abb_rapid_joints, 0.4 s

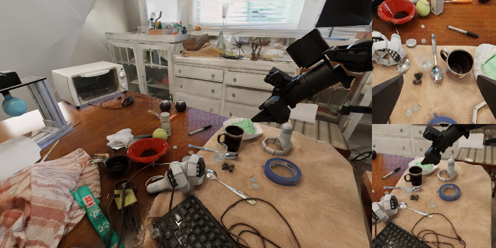R joints -9 103 92 -37 -5 -5, 488 -60 213, 68 -2 -73, -3 -100 0, 86. Camera 437 444 453, 45 -73 -52, -86 -52 -1
MoveAbsJ [-8.7,102.7,92.3,-37.0,-4.8,-5.3], vmax, fine, tool0;
g_MoveTo 85.9;

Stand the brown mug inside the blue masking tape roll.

MoveAbsJ [-14.4,122.3,103.2,-32.4,-7.3,-9.1], vmax, fine, tool0;
g_MoveTo 86.0;
